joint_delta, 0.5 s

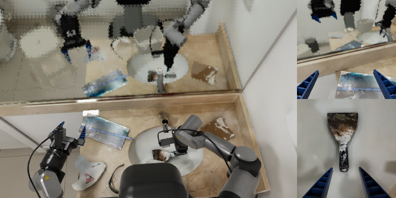R joints -51 -50 61 -86 114 -69 39, 374 -193 -1, 0 9 -100, 99 13 1, 51. L joints 6 10 28 -119 -114 -53 -42, 443 311 216, 93 -26 -26, -27 -96 -1, 101. Camera 17 -22 1259, 46 -2 -89, -6 -100 -1

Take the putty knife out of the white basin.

R524541516591510553446501
